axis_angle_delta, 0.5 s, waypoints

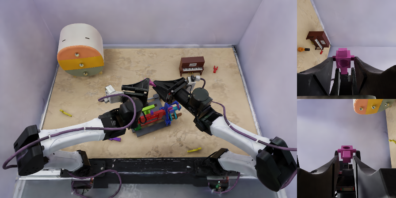R 280 -30 291, 73 68 -2, -12 10 -99, 27. L 281 21 294, 99 -9 -14, 13 -11 99, 39. Camera -162 13 966, 49 -1 -87, -1 -100 0

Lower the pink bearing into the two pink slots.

right position: 0.0 0.0 -0.1; rotation: -0.75 0.50 0.43 0.2; gripper: 0.0
left position: 0.0 0.0 0.1; rotation: -0.92 -0.37 0.09 0.4; gripper: 5.3
